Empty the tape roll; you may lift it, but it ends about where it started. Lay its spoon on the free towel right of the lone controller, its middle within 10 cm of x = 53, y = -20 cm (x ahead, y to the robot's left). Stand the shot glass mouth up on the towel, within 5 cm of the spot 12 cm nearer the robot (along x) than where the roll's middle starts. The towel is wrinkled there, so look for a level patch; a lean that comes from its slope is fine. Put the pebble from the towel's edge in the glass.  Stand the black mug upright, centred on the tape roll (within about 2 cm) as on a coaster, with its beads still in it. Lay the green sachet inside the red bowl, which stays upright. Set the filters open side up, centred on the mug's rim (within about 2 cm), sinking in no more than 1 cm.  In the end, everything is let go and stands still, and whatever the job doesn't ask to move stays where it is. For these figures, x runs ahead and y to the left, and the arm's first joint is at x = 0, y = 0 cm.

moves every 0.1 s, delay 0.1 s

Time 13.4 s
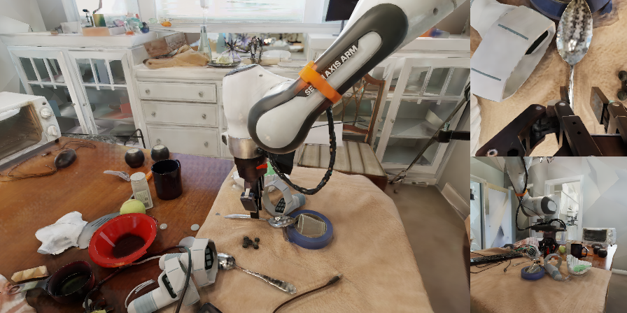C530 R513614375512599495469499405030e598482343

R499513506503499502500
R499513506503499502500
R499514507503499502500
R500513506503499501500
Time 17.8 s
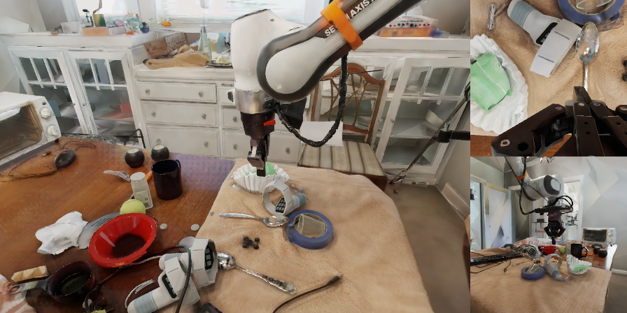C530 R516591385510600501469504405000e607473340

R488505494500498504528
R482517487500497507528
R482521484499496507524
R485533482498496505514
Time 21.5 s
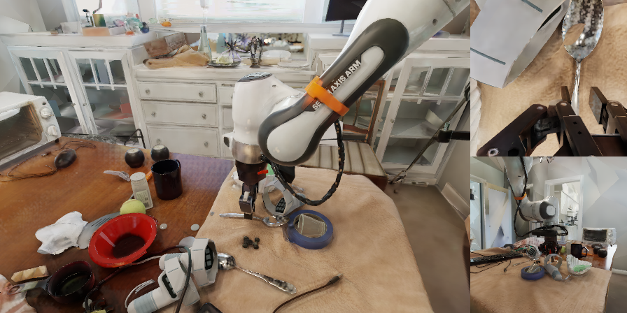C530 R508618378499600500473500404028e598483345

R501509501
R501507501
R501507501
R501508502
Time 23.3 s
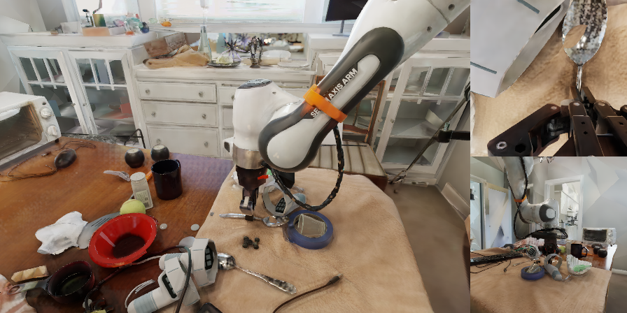C530 R508621378499600500473499404007e597484345

R500499500500500500492
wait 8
R499495499
R498491498
R497485497
R497480496
R498476495
R500473494
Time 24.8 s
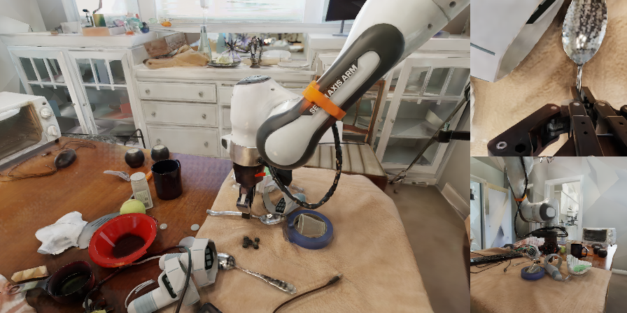C530 R506619378498600500474499403007e597484345

R502478495
R504485495
R506491496
R507495496
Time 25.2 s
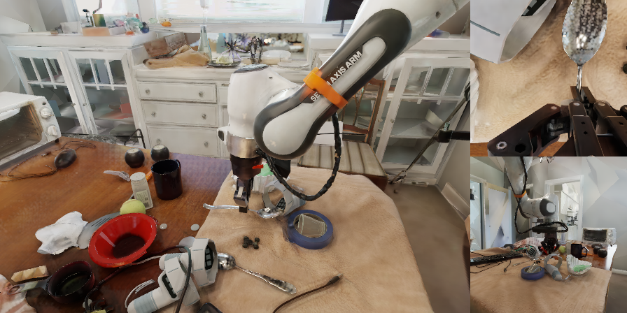C530 R504613378497600500475500403007e598482344

R507496496
R505496496
R503496497
R502497497
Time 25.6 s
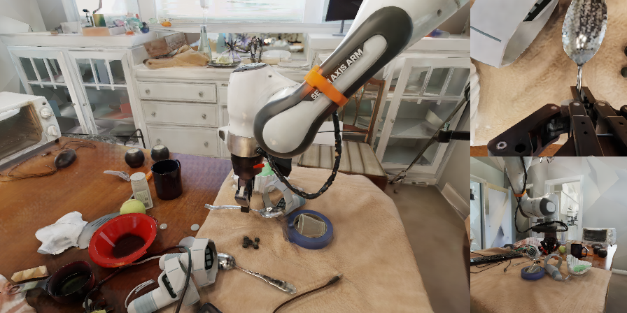C530 R506613377499600500474499403007e599482344

R501499497
R501500498
R501501498
R502501499
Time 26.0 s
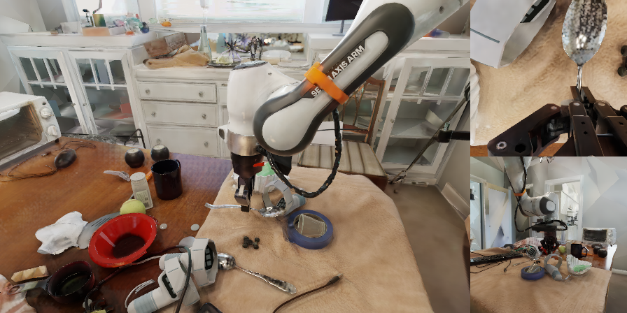C530 R506612377499600499473499404007e599481343

R502501500
hold
hold
hold
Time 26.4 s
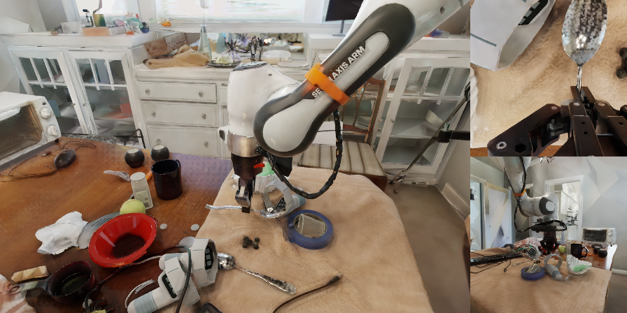C530 R506612376500600499473499404007e599481343

hold
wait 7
R502482503
R505463505
R520451517
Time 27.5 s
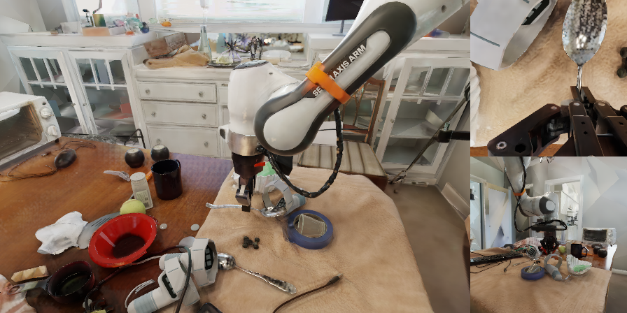C530 R506611377499600500473499404007e600480343

R537446526500501500492
R547458532
R552472533
R551484530
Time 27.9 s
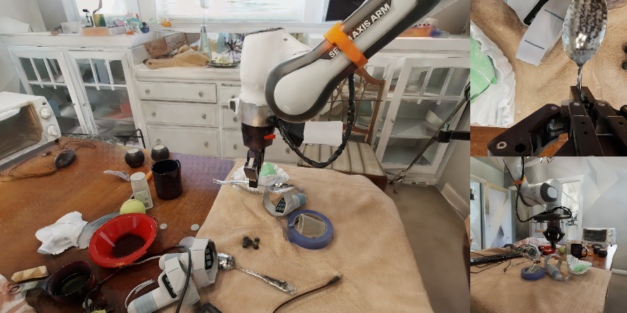C530 R513597385497600501470500404007e608473341

R538493519
R535496518498499499492
R533497519
R537497524499499500493
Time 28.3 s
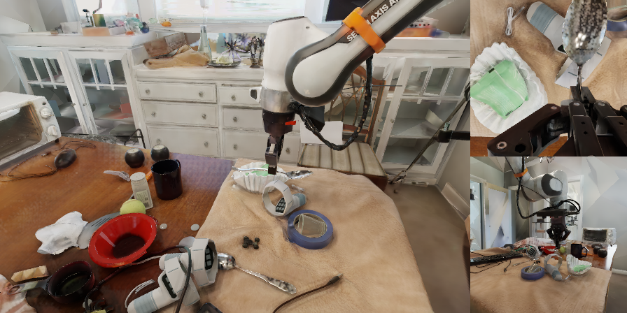C530 R525594393498600501469500405007e615469341

R530497521
R530498523500499500492
R530499524
R533500527500499501493
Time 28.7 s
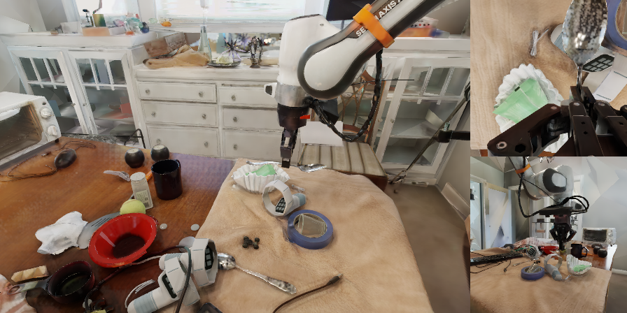C530 R535594400499600500468500405007e619467341

R527500522
R528502524
R529504525500499502493
R532507528
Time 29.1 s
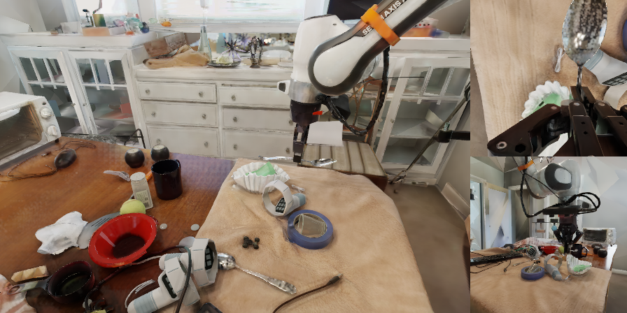C530 R544595407499600500467500406007e622466342

R526506523
R526511522500499501493
R525516522
R527522524500499501493
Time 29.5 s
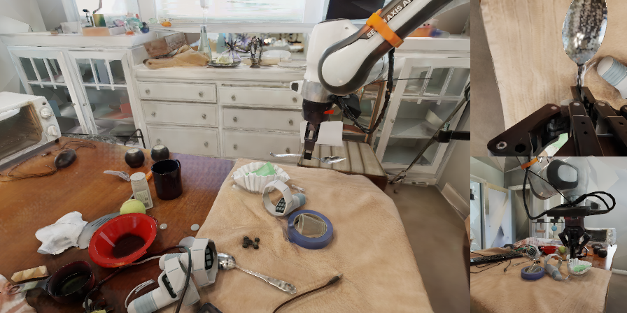C530 R553597414498600501465500406007e624466344

R520520521
R518527521
R514533520500499501493
R513537519
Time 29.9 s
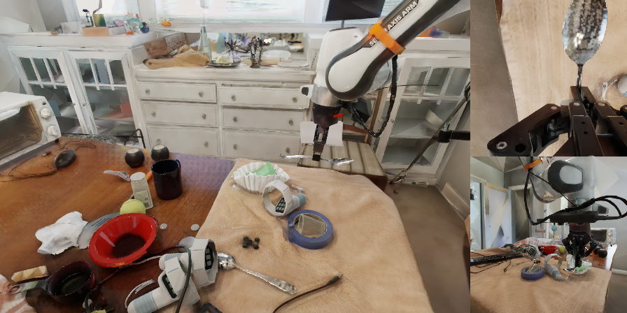C530 R561602419498600501464500407007e625467347

R508530515
R505529513
R502526511
R501524511
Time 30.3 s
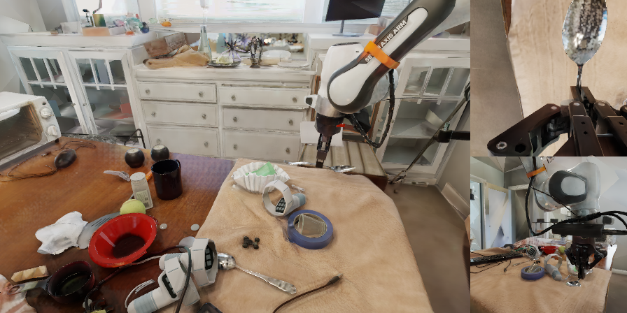C530 R565610422498600501463500407007e623470351

R500519510
R499518509
R497516508
R496516508
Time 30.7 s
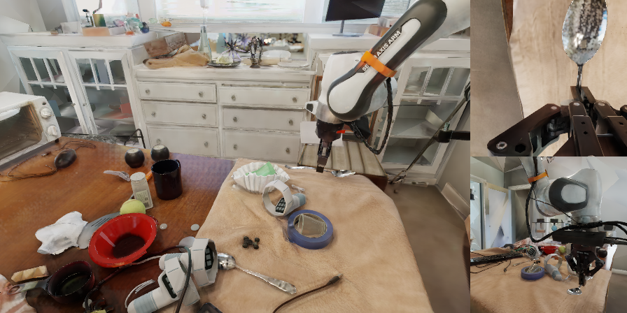C530 R567615423498600501463500407007e621472353

R496516508
R496516508
R496516508
R495515508
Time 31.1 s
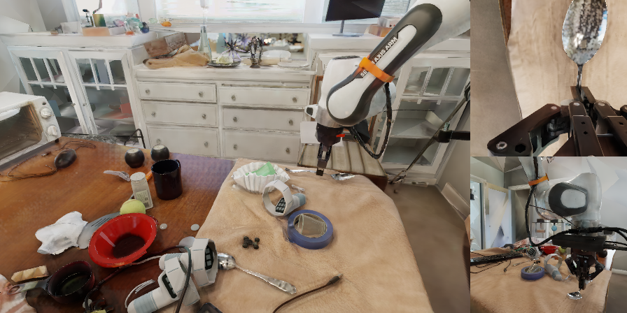C530 R567618423498600501463500407007e620473355

R495512508
R495509508
R494506509
R494505509
